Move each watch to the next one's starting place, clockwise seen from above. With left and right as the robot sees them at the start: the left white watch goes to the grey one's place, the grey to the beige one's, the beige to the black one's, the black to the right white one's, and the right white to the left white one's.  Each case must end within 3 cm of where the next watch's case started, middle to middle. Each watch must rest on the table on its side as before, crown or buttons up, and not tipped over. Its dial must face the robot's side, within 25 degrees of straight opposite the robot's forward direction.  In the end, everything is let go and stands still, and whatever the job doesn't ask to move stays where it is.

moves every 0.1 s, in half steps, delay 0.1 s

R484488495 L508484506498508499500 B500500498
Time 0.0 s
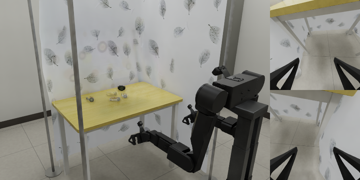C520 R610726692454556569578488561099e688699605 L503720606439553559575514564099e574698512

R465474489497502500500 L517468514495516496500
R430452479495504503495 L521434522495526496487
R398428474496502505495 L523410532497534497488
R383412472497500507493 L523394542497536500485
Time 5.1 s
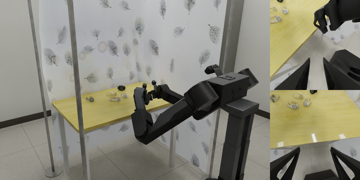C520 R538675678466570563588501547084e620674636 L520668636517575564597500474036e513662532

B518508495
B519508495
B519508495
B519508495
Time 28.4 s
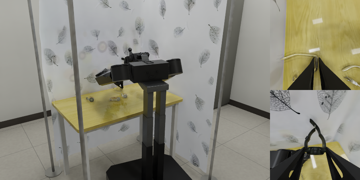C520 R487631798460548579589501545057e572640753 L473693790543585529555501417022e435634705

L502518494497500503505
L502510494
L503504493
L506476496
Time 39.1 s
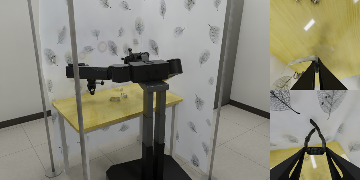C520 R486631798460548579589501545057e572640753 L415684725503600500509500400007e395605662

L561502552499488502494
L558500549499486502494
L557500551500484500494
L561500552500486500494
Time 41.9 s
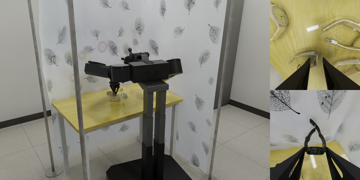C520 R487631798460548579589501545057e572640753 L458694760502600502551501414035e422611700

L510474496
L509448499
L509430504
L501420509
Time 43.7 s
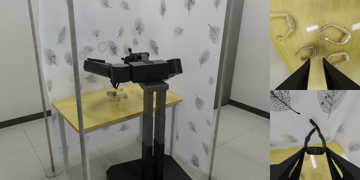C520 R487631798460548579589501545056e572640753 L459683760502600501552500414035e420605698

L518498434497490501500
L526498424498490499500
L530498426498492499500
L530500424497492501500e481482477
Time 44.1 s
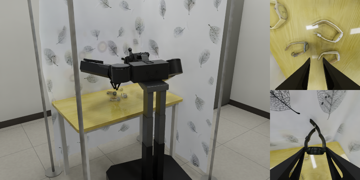C520 R487631798460548579589501545056e572640753 L461682749501600501561501421035e415605693

L530500424497490501500e486480481
L522500423497494503500
L515504446
L511512455496496500500
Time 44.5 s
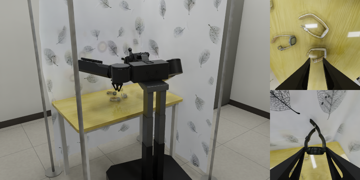C520 R487631798460548579589501545056e572640753 L466681737500600501568500426035e411602689

L511514461497492501500e502492501
L511518455496494500500e502490501
L504514463496498505500
L503506477499498502500
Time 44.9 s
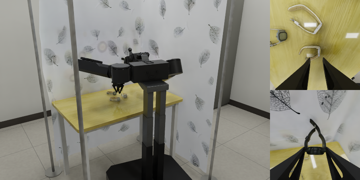C520 R487631798460548579589501545056e572640753 L468683730500600499572500431035e410601688

L501512486
L497516490
L499522491
L500526489e505504509
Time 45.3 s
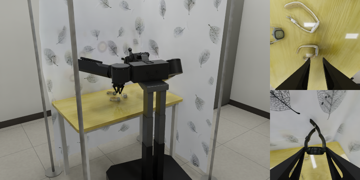C520 R487631798460548579589501545056e572640753 L468683728500600500573500431035e410601687

L500528489e505508509
L499526487
L503516493
L503516493
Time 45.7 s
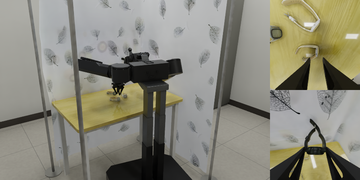C520 R487631798460548579589501545056e572640753 L468685728500600500573500432035e410601688

L504516491
L501516492
L503516493
L503516493
L503512493
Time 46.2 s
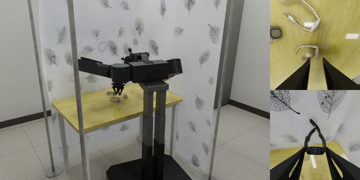C520 R487631798460548579589501545056e572640753 L468686727500600500573500432035e410602688

L503506497
hold
hold
hold
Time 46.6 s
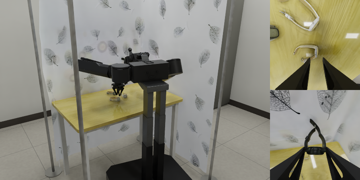C520 R487631798460548579589501545056e572640753 L468687727500600499573500432035e411603688

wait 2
L505510504500496500500
L507518509500490500500
L506526507498494499500
L500528506
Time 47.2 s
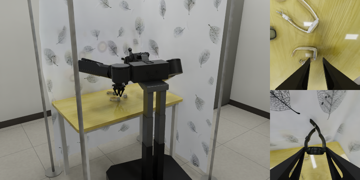C520 R487631798460548579589501545056e572640753 L470690727500600499574499433035e412604689

L491530507
L491530505
L494524504
L495518507e498524499
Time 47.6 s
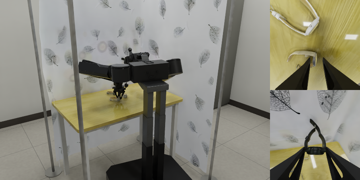C520 R487631798460548579589501545056e572640753 L470695727500600499575499434035e412608691

L495510507501498503465e497520497
L497504507500496500465
L496492511503496499479
L496490511503496499494
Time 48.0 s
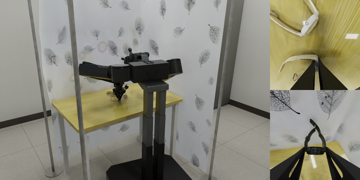C520 R487631798460548579589501545056e572640753 L470698726499600498574499433007e413611691

L494488510502496501494
L494486509502496501494
L494472509
L497458507
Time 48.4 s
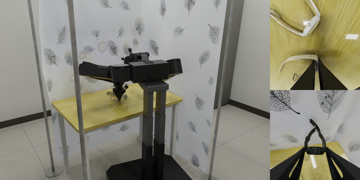C520 R487631798460548579589501545056e572640753 L469698726499600498575500434007e412611691

L498442510
L496434511
L494452510
L493474506
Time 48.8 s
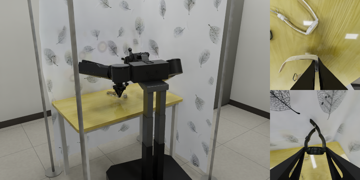C520 R487631798460548579589501545056e572640753 L470690727499600498575500434007e412607690

L495486502
L495486502
L492488503
L492486503
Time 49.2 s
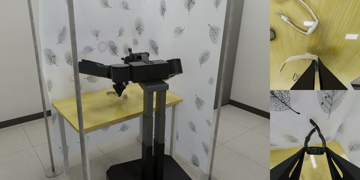C520 R487631798460548579589501545056e572640753 L470690727499600498575500434007e412606690

L493488506
L498490506
L499496502
hold
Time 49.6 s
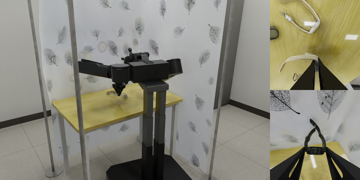C520 R487631798460548579589501545056e572640753 L469688728499600499576500434007e411605689

hold
L477498497500504500494
L452500496500508500494
L423500497502508501494
L414504500501508503494
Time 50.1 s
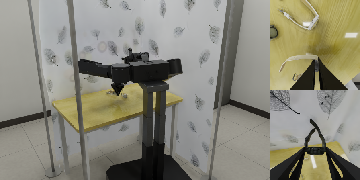C520 R487631798461548579590501545056e572640753 L465687726501600498571498430007e408604685

L408506498500506504494
L438508503
L439506502500500504494
L432506499501508503494
